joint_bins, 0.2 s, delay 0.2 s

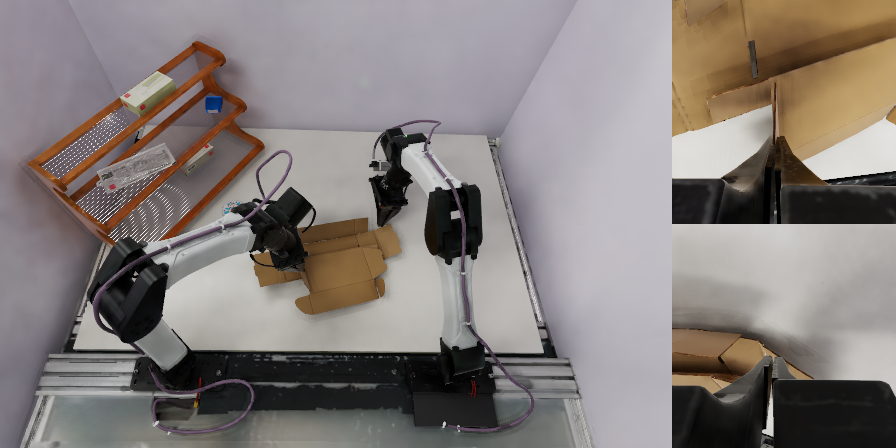R joints 14 136 117 -72 -16 0, 398 -162 39, -9 25 -96, 22 -94 -27, 4. L joints -43 92 65 -42 0 -60, 232 45 90, 26 -25 -93, 25 -91 32, 1. Camera -184 1 969, 52 -4 -85, 0 -100 5

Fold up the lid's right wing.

131 126 130 124 133 156 98 128 128 128 128 128 128 0
